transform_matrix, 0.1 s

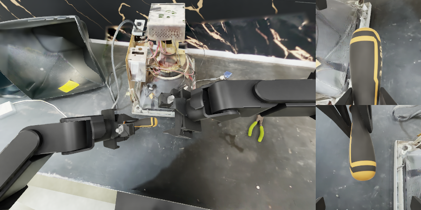R 376 -1 191, 10 64 -76, 99 0 13, 81. L 368 98 161, 39 -68 -62, -89 -9 -45, 25. Base. Camera 220 27 540, 50 0 -87, 0 -100 0
right matrix: -0.089 0.991 0.101 0.376 0.766 0.003 0.643 -0.001 0.637 0.135 -0.759 0.191; gripper: 0.081
left matrix: -0.250 -0.886 0.390 0.368 -0.726 -0.094 -0.681 0.098 0.641 -0.453 -0.620 0.161; gripper: 0.025
base: 0.000 0.000 0.000

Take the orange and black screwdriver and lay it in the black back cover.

right matrix: -0.036 0.990 0.139 0.377 0.766 -0.062 0.640 -0.015 0.642 0.129 -0.756 0.192; gripper: 0.082
left matrix: -0.216 -0.879 0.425 0.373 -0.726 -0.146 -0.672 0.120 0.653 -0.454 -0.607 0.164; gripper: 0.000
base: 0.000 0.000 0.001
